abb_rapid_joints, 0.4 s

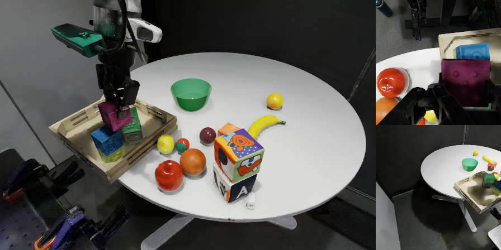R joints 7 0 -14 -141 0 125 -1, 395 -46 190, -28 4 -96, 10 100 2, 48. Camera 190 -448 487, 58 50 -65, 63 -77 -3
MoveAbsJ [7.4,0.5,-14.2,-140.8,0.2,125.2,-0.7], vmax, fine, tool0;
g_MoveTo 48.5;

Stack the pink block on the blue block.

MoveAbsJ [9.4,-1.2,-12.1,-145.9,-1.5,130.2,-0.2], vmax, fine, tool0;
g_MoveTo 7.9;
